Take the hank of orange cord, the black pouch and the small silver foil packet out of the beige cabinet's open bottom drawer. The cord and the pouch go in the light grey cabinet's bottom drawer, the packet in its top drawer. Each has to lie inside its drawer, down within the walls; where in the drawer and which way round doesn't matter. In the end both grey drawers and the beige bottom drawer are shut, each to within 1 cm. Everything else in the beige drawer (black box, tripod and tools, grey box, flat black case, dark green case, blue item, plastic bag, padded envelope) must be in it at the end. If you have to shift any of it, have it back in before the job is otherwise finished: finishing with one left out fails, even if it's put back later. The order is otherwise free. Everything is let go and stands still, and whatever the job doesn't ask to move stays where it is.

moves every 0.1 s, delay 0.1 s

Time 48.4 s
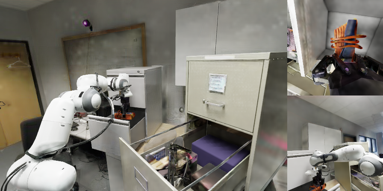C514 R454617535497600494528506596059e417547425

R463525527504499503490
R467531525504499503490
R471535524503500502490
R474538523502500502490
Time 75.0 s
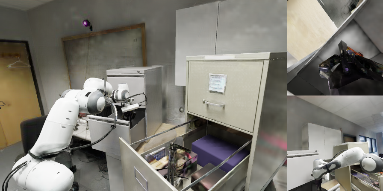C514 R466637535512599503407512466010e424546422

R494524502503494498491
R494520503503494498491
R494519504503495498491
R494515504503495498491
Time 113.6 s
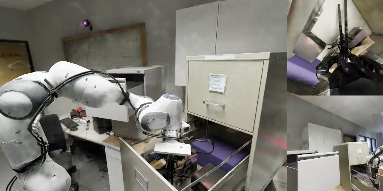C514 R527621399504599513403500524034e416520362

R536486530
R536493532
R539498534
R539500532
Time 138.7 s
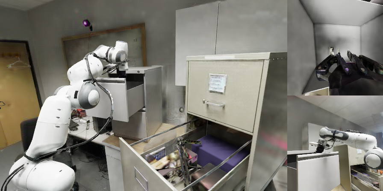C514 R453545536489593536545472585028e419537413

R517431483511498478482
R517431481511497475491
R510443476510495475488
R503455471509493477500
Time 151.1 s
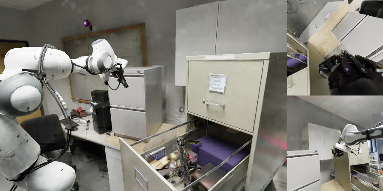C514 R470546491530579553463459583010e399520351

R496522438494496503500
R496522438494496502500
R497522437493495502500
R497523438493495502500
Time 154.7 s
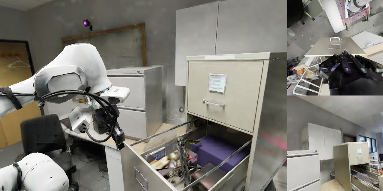C514 R474578364521597511448502586010e365559304

R497534504501495500500
R498531506502495500500
R499530507502495500500
R499529508502495500500
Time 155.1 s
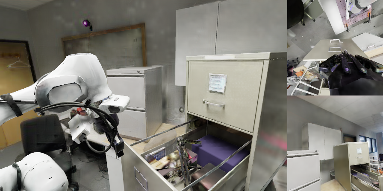C514 R474582363521597510448502586010e363561304

R498528508502495500500
R498527508502495500500
R498527508503495500500
R498526508503495499500
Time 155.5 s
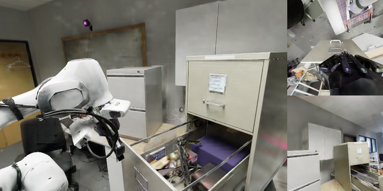C514 R474586363520597510448502586010e362562304

R498523509503495499500
R498520509503495499500
R498518509502495500500
R498517509502495500500
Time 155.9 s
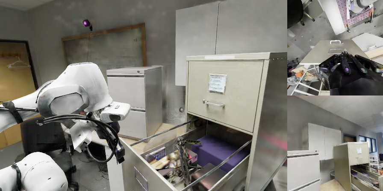C514 R474587363521597510448502586010e362563304

R498516509502495500500
R498516509502495500500
R498514508502495500500
R498509505502497500500
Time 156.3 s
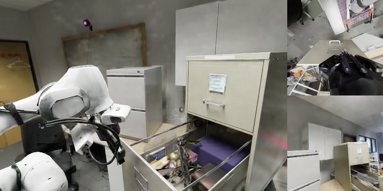C514 R474590364520597511446501584010e362564303

R499504503
hold
hold
hold
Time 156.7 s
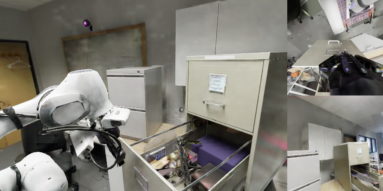C514 R474592365521597513445500583010e361566302

hold
hold
R508499506
R515499511
R520499514
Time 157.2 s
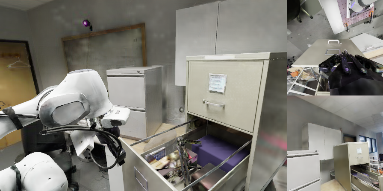C514 R475591366522597514444500583010e363565302

R523500515
R522499512498502502500
R520497509498503502500
R518496507498503502500
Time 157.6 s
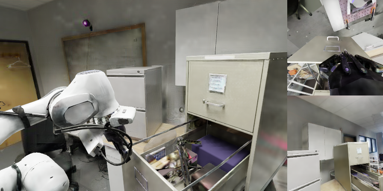C514 R481592371522596515442500582010e367561302

R517496506498503502500
R519497508498503502500
R522497510498504502500
R532496519500503500500
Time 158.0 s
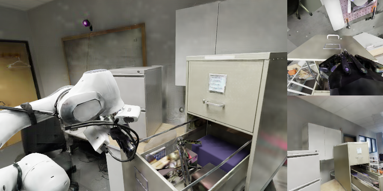C514 R483592372521597514443501582010e371557302

R543496528501503498500
R549496532502503497500
R555496537503503495500
R557496540503503494500
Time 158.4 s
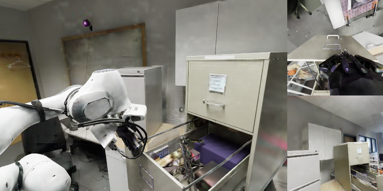C514 R492593378523596516443500582010e378552304

R557496540503503494500
R557496541504502494500
R557496541504502494500
R556496541504503494500e539462532
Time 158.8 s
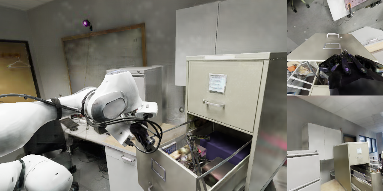C514 R503593385527594519443500582010e386546307

R555496541503503494500e538463535
R555496542503503493500
R554496542503503494500
R555496542503503494500
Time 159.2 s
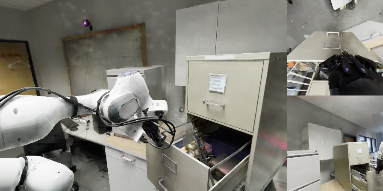C514 R515593393532592522443500582010e395539312

R555496543504503494500
R554496543504503494500
R554496543504503494500
R554495543504503494500
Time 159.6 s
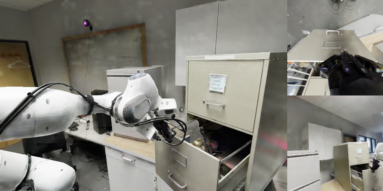C514 R529594403538589526443500582010e406533319

R553495543504503494500
R554494543504503494500
R554494543503503493500
R553493542503503493500e531479561
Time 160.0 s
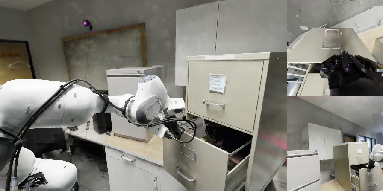C514 R539595411541586529443499582010e415530327

R553492542503502493500
R554490541502502492500
R553489540502502492500
R553487539502502491500
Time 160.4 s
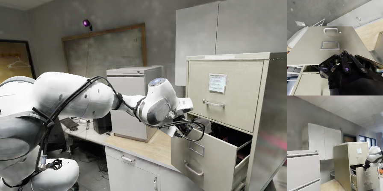C514 R552596420544583533444497583010e423527337

R552486538502502491500
R551484537502502491500
R500500500500500500500
R500500500
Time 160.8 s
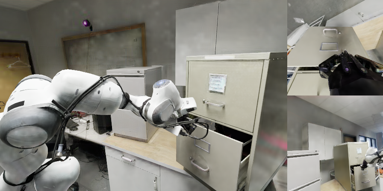C514 R556598424546582534443498582010e427527342

R497498499
R498497498
R498497498
R501496500500501499500
R504496502
R507495503499502498500
R510495505499503498500
R514495507499503497500
